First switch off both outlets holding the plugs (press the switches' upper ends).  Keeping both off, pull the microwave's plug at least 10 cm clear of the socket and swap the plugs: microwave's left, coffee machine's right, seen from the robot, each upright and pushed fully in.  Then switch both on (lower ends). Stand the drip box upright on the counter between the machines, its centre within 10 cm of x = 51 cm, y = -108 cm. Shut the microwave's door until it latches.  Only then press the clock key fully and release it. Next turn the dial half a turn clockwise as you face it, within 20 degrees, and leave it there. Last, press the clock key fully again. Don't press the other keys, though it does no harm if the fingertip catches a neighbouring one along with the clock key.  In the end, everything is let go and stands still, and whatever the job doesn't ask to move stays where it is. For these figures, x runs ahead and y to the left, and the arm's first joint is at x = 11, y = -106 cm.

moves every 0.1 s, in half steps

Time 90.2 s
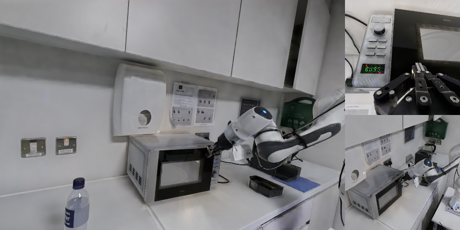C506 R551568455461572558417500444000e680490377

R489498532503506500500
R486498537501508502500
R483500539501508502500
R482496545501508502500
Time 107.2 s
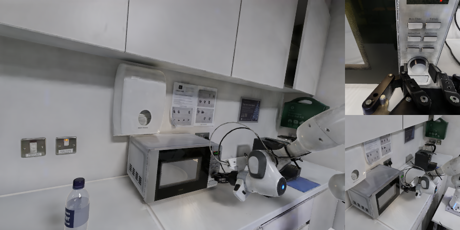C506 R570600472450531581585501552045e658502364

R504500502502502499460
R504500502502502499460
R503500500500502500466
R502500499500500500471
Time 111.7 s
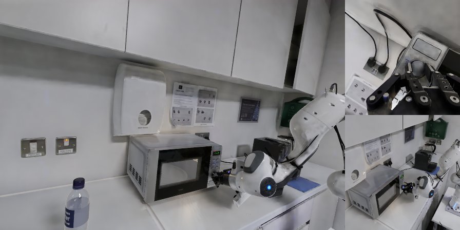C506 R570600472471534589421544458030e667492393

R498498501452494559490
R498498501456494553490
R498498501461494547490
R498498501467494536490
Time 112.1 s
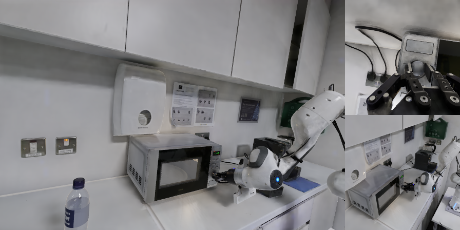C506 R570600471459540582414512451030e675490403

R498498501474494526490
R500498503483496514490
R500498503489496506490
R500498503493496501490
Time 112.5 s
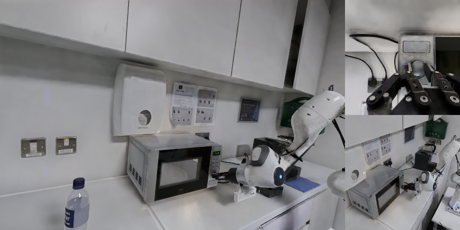C506 R570600471455541579413501450030e678489406

R500498503494496499490
R500498503494496499490
R500498503496496498490
hold
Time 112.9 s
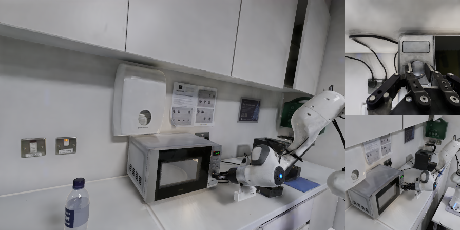C506 R570600471454542578413499450029e679489407

hold
hold
hold
hold
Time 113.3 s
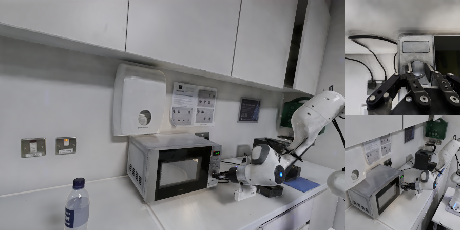C506 R570600471453543577414498449030e680489408

hold
hold
hold
hold
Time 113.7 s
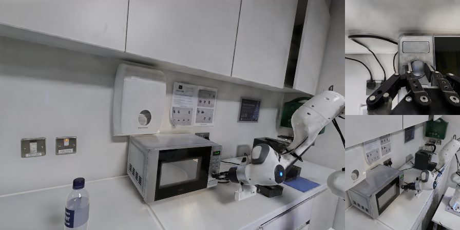C506 R570600471453544577414499448030e680489408

R500498503502500499514
R500498503500502500513
R500498503500502500513
R500498500498502501507
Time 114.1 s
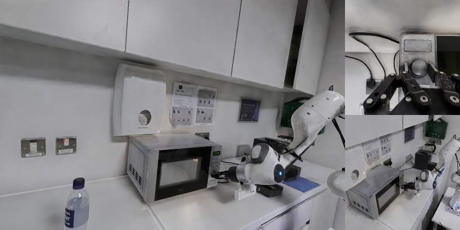C506 R570599472454543577414501448043e680489408

R498502494
R498504491
R499502493
R499502493
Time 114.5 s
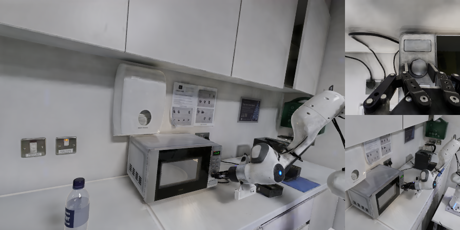C506 R570599473454544577415501448042e680489408

R499502493
R499502493
R501502494
R509502480
R519502467
R523482461496502498500
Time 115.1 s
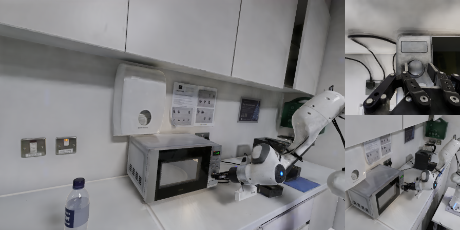C506 R570600469453544577414499448042e682489409

R523462464491502495500
R517436473483500488500
R515414483478500485500
R510422500482498487500
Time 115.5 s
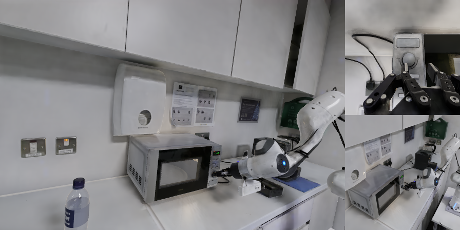C506 R570593464456553573414499449042e692490417

R504436515487498490500
R507462518495498494500
R507484512499500493500
R506496508502500493500
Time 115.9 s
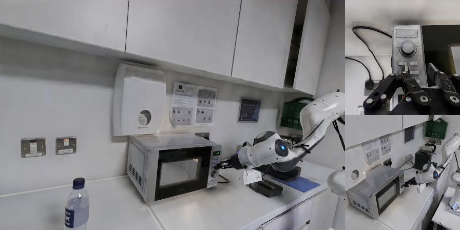C506 R569586465456557569414497449042e701492423

R506500508503500495500
R506500508505500493500
R506500508503500495500
R506500508505500496500
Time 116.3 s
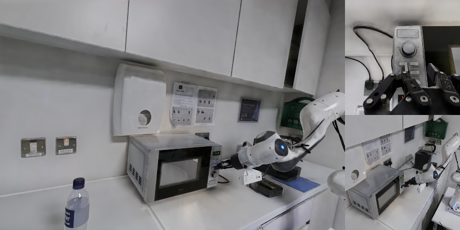C506 R570586465457558569414498448042e701492423

R506500508
R505500506
R502500503
hold
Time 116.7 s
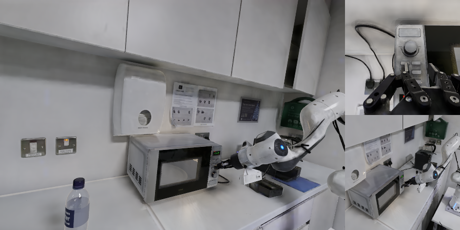C506 R570586466458557570414499449042e701492423

hold
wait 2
R500502500500500500460
R500502500500500500460
R500500500500500500461
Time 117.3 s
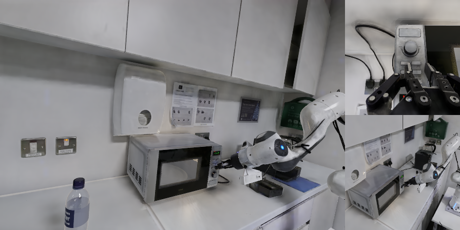C506 R570586465458557570414500449031e701492423

R500500500500500500470
R500500500500500500479
R500500500500500500488
hold
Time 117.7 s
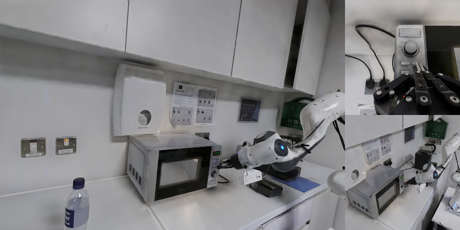C506 R570586465458557570414500449000e701492423

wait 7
R495500507
R491502515
R488502520
R482500525
R477498523
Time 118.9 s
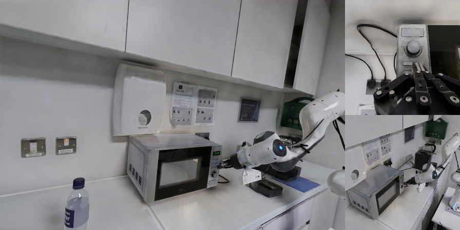C506 R571587467459557571414501450000e700492422

R473498521
R472498520
R471498518
R473496511
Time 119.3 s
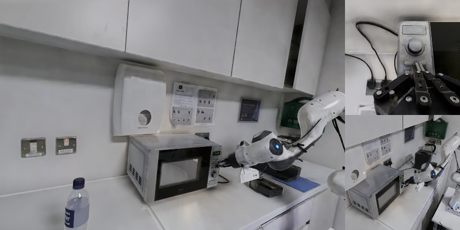C506 R570587471459557571413501450000e698491421

R477496506
R478496502
R482498499
R483498501
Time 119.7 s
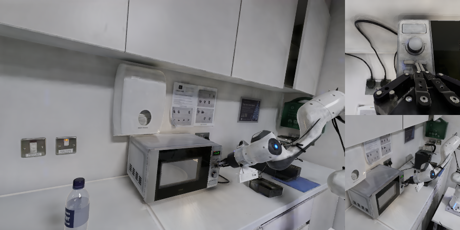C506 R569587471459557571414501450000e696491420

R483498501
R486496501
R490496503
R492496503
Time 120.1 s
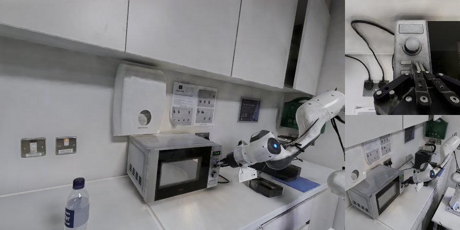C506 R567587471458558570414500449000e696491421

R495496504
R497494505
R498494507
R498494507
R498494507
R498494507
R498494507
R498494507
R498494507
R507494489
R516494475
R526494459
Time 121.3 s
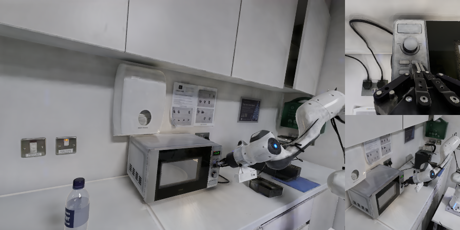C506 R566586470457557570415500448000e696491421

R537496447
R541502455
R541506465
R537508479496504501500
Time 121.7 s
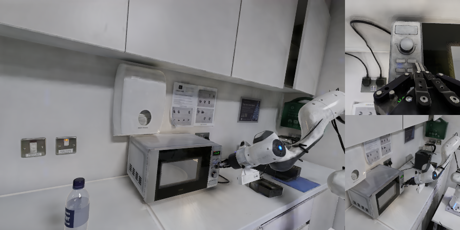C506 R567585465457556571415501447000e698491421

R533506484496506501500
R532506485496504501500
R530508484
R527508486
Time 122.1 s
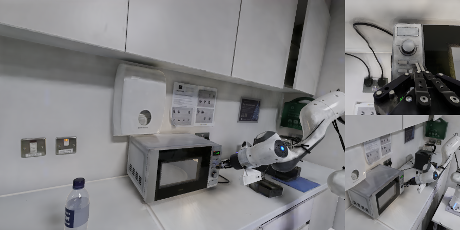C506 R569586465457556571415501448000e700492422

R520506489
R511502494
hold
hold
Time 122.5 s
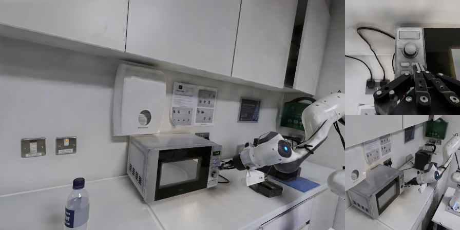C506 R572586463457557570414499448000e703493424

hold
R497502502
R497502502
R497502502
R497502502
R497502502
R497502502
R497500502
